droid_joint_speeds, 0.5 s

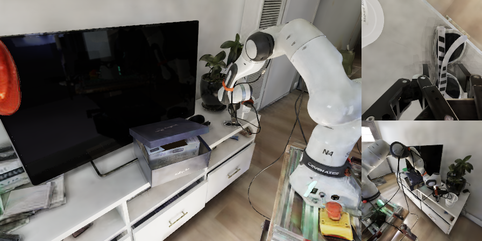R joints -33 57 -14 -98 11 159 -72, 425 -490 24, -7 -13 -99, -39 92 -10, 42. Camera 138 690 752, 43 -73 -53, -86 -51 2

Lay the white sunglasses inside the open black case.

[0.00, 0.00, 0.00, 0.00, 0.00, 0.00, 0.00, 0.52]
